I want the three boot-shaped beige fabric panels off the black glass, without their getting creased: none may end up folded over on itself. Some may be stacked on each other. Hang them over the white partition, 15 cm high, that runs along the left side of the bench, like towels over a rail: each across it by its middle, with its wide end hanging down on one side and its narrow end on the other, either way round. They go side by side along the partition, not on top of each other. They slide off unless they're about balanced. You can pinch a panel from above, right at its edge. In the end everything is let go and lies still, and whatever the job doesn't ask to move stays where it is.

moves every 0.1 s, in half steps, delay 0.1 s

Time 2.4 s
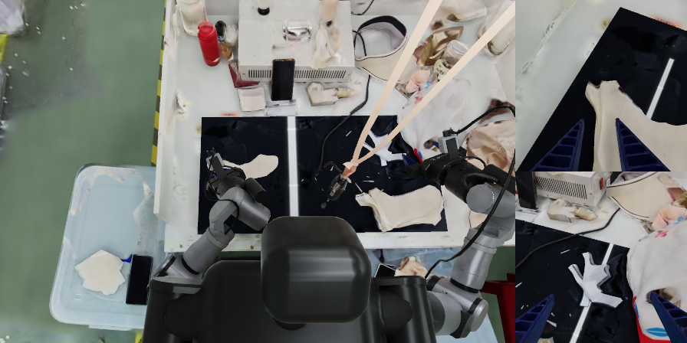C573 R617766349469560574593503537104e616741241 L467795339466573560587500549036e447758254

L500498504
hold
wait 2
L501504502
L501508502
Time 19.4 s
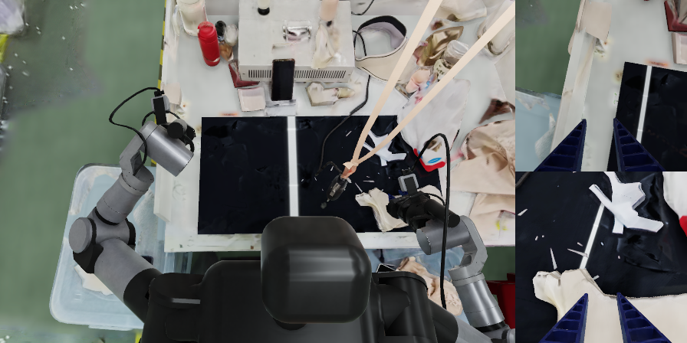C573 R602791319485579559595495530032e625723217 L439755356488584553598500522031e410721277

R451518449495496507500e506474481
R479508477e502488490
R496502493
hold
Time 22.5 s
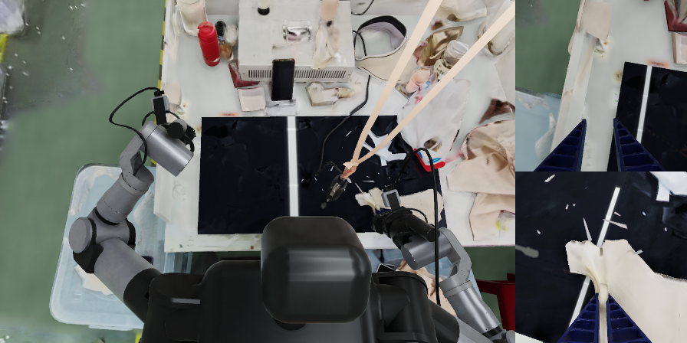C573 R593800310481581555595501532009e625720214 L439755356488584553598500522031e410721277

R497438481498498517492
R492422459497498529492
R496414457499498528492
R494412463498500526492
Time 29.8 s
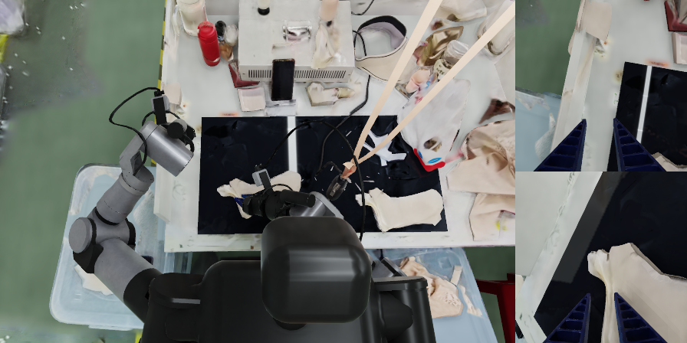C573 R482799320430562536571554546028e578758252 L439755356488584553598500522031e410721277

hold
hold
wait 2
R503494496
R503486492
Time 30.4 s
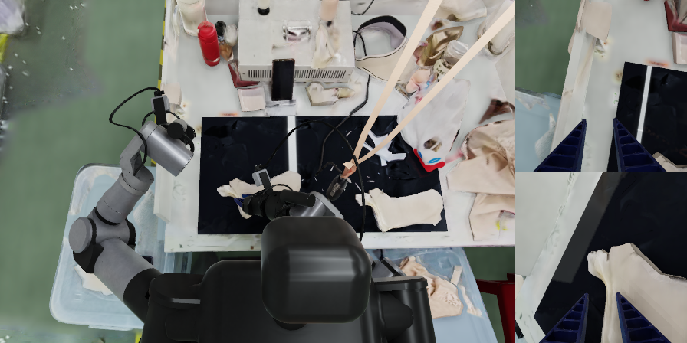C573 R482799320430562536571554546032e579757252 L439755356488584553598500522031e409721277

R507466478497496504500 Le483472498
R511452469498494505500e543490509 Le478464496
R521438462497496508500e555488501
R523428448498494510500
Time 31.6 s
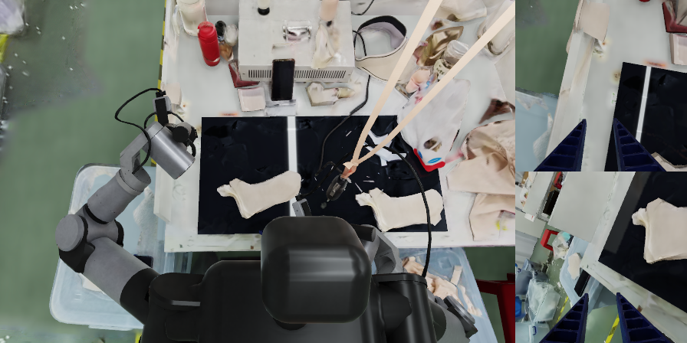C573 R503773288415545528553574541032e611742227 L441756355488584553597500524031e406714277

R582494453497508508500 L549548450495490498500
R588502461497508504500 L559556440495486498500
R592508473498506496500 L566564432493486499500
R595516483502504490500 L567568429493486499500e528512524
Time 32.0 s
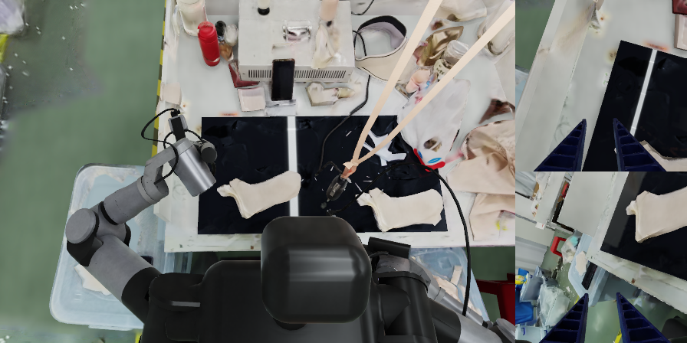C573 R520771279414540532550578538032e627720217 L451766345483586549594499534031e410718280

R594522499506500481500 L567568429492486497500e529508526
R596530511505500475500 L564564431493488499500
R591530520508498471500 L562568432493488499500
R589534524511498469500 L558572434493488499500
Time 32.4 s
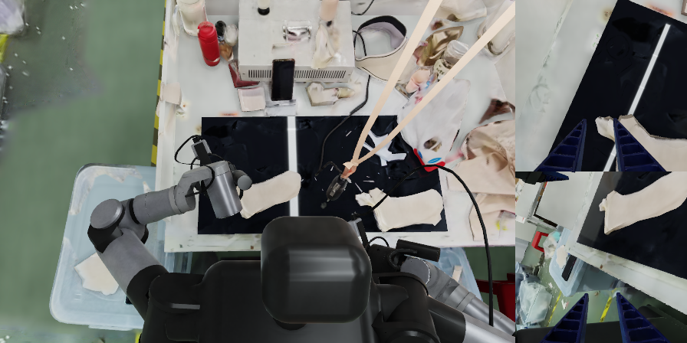C573 R539775279420550534561569540032e632703215 L466778332480588544590498544031e419725284

R587536525511498469500 L548572444494490501500
R586538528509500470500 L535572455496494505500
R585538533511502469500 L523566466496496505500e528502515
R583538534510504468500 L512560471496496505500e518490518
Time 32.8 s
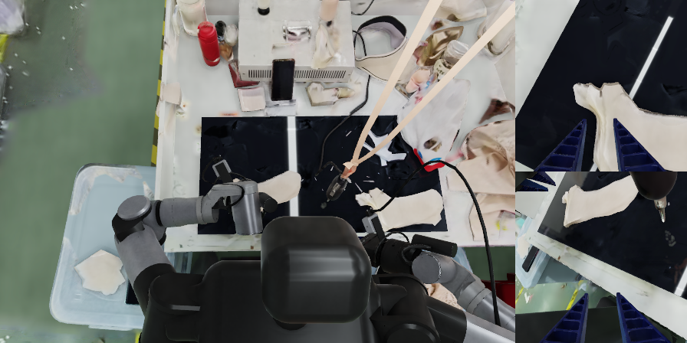C573 R559784286435565539575548546032e634695216 L480793321479589540587498550031e430731287

R578536534510506468500 L504540487
R574532538511506469500 L497528490
R573530546509508470500 L488518495e496472518
R573528555509510470500 L486514494e492462524
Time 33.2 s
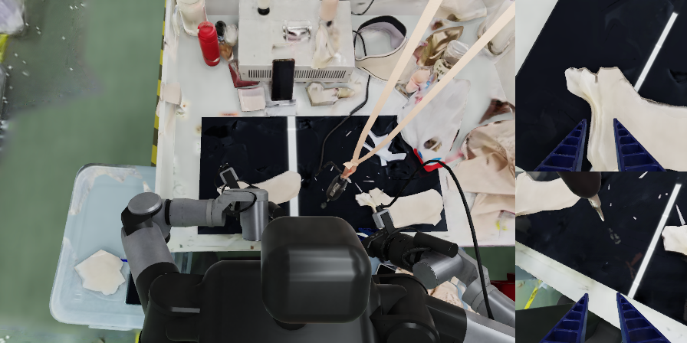C573 R574791292451575545585528545032e634695218 L483798319478589540587499550031e433731288

R570524561508512471500 L480506501
R567522564507514474500 L483508498
R554518557507512478500 L483510498
R544516547504512482500 L482510496e493462522
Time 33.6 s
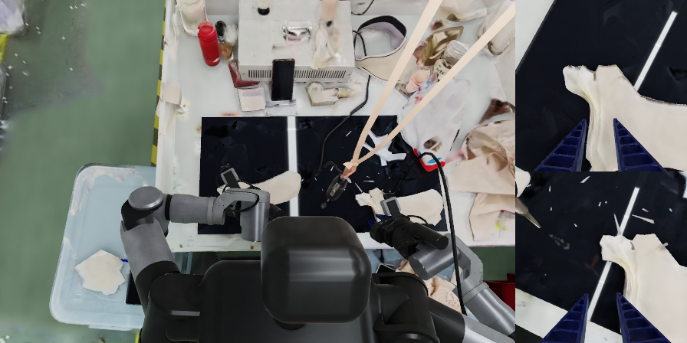C573 R588796305472580553592508538032e631707215 L483798319478589540587499550031e433727291

R530510532503508489500 L488504499e498456526
R517506520502504495500 L491500505
R508504507 L496502497
R504502503 L495504496
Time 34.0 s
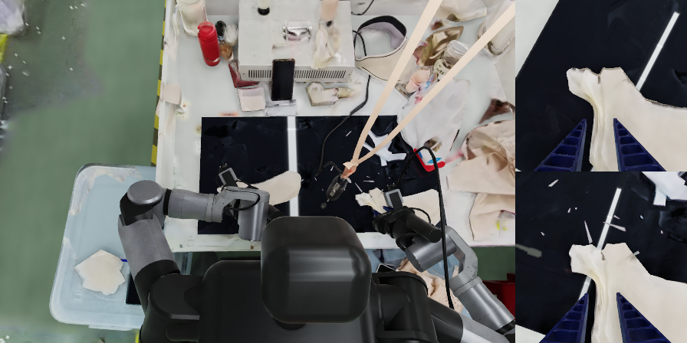C573 R594798311480581555594500533032e630714217 L481798320477589540587499550031e433723294

L495504496
hold
hold
hold
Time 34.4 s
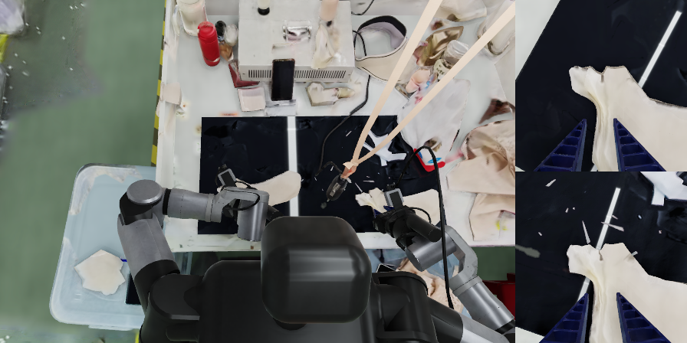C573 R594798311481581555594500533032e630714217 L481799319477589539586500550031e433723294

hold
hold
hold
L502504499500502500500
L504508498497504499500
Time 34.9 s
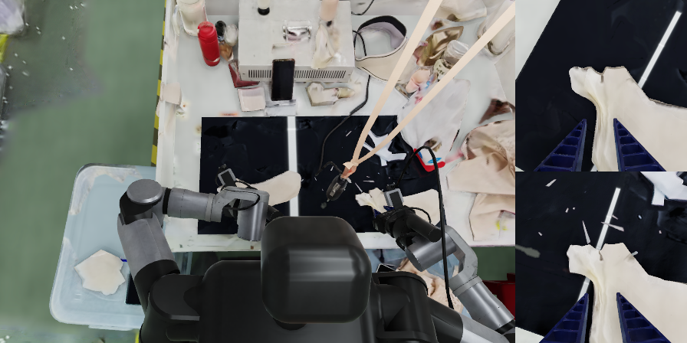C573 R594798311481581555594500533032e630714217 L481799319477589540586500550031e433722294

L505510497498506501500
L501510497e506482512
L503512496e507478514
L501508502500502500500
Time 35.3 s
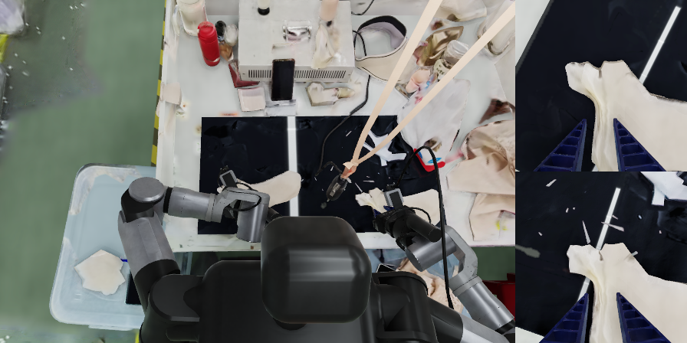C573 R594798311480581555594500533032e630714217 L482801318478589539588500548031e433721295

L500510500
L500512500
L500514500
L500510496e506488508
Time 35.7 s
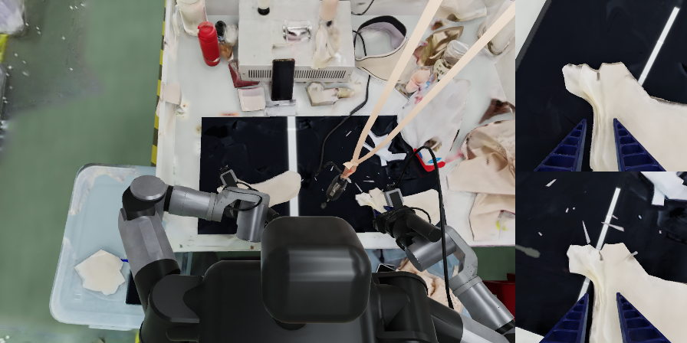C573 R594798311480581555594500533032e630714217 L482802319479589540588500548031e434720296

L499512494e507486510
L500500500
L500500500
hold
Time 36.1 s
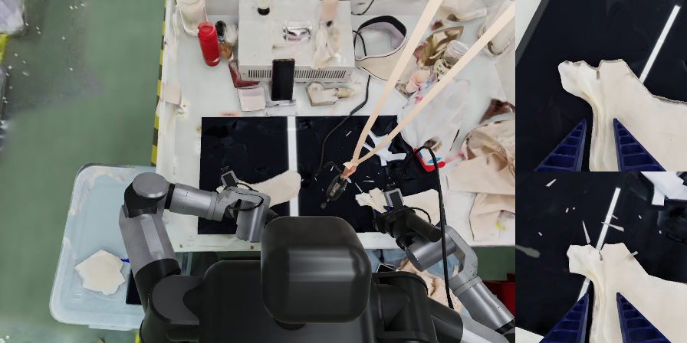C573 R594798311480581555594500533032e630714217 L482804319479589539588500547031e435718297

hold
L500500500500500500469
L500500500500500500469
L499502498500500500483
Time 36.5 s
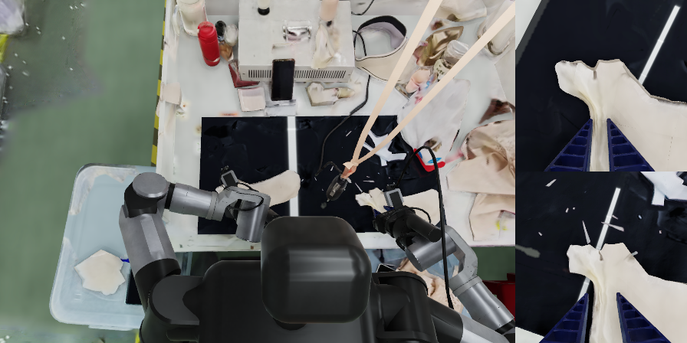C573 R594798311480581555594500533032e630714217 L482803319479589539588500548009e435718297

L500502500500500500492
L500502500500500500492
L499502498500500500492
L502478499501506497492
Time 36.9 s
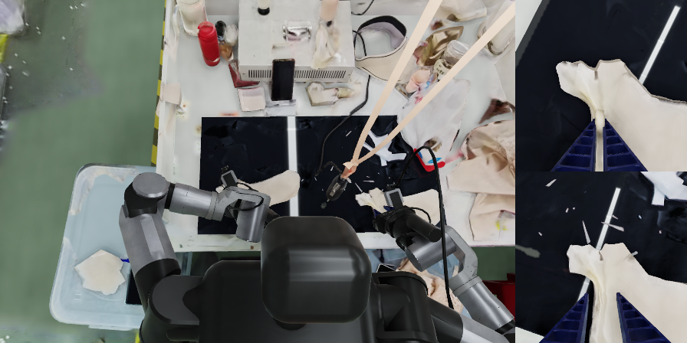C573 R594798311480581555594500533032e630714217 L482804319479589540588500548009e434717297

L504456500501510497492
L507420505503516496492
L506396508503520494492
L504386516505520493492
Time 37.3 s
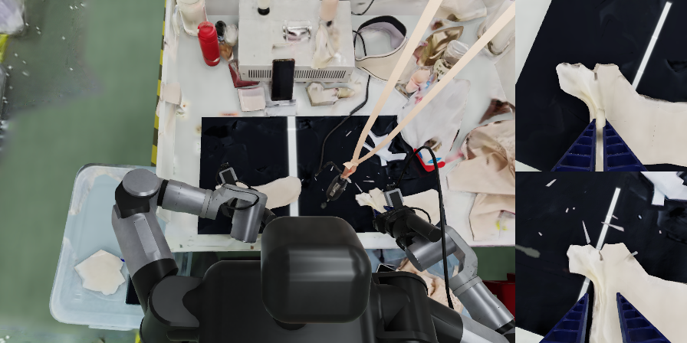C573 R594798311480581555594500533032e630714217 L482793318484590541592498540009e430711298

L499386521505522493492
L493386530505522493492
L489386540505520493492
L482392552505510493492
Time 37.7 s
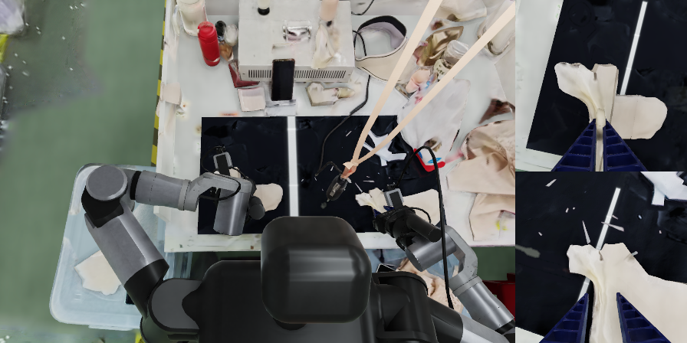C573 R594798311480581555594500533032e630714217 L480768323496590544597493524009e419694295

L477398559505502493492
L470412572505500493492
L465420581505498493492
L476454550
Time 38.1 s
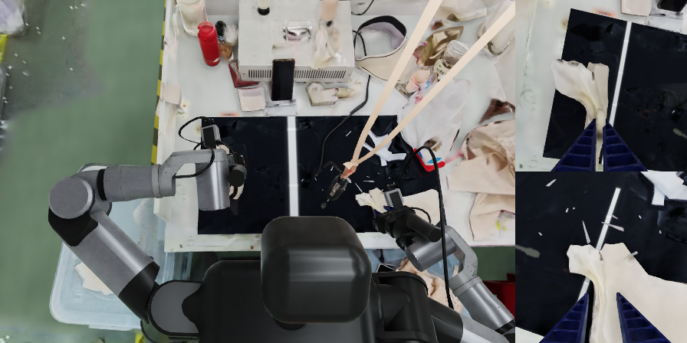C573 R594798311480581555594500533032e630714217 L475752335500589545597489521009e412683289

L494482519
hold
hold
hold
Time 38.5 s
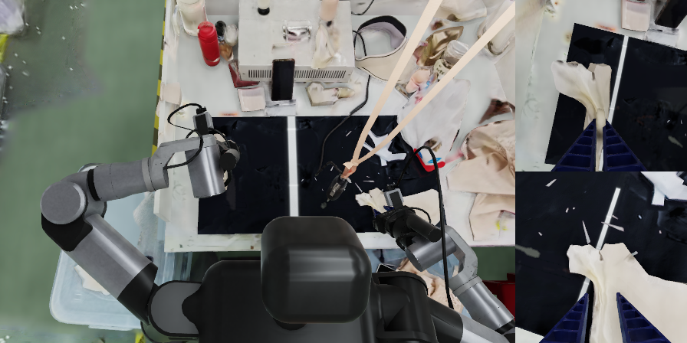C573 R594798311480581555594500533032e630714217 L473748339501589546596487523009e411681287

L493498508501502502492
L484498513
L461500529498500505492
L444502540497500508492
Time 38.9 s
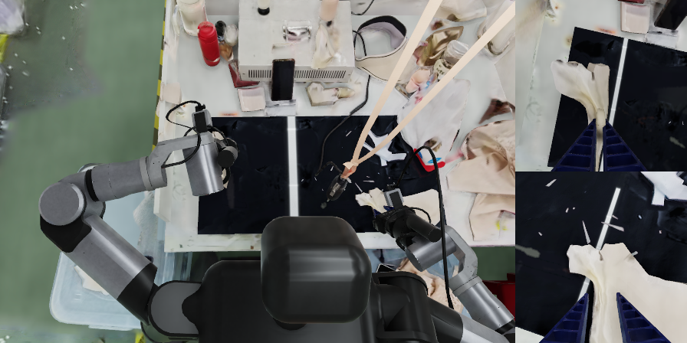C573 R594798311480581555594500533032e630714217 L471747341501589547597488521009e410681287

L428504553497498508492
L419508557497498508492
L414508560497498508492
L415508557497498508492
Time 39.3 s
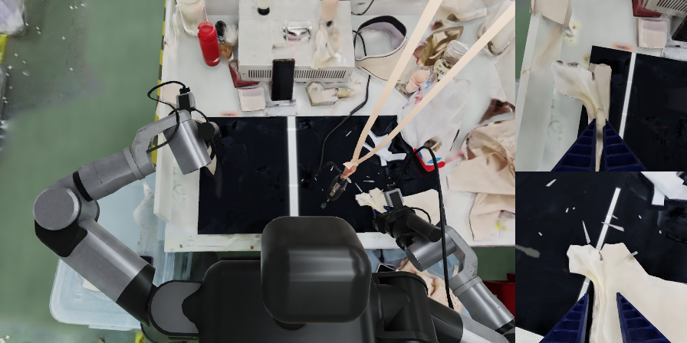C573 R594798311480581555594500533032e630714217 L457747353496589546598495519009e408681284

L414510547497498508492
L414514538497498506492
L413516523e481518481
L412518509e475516473
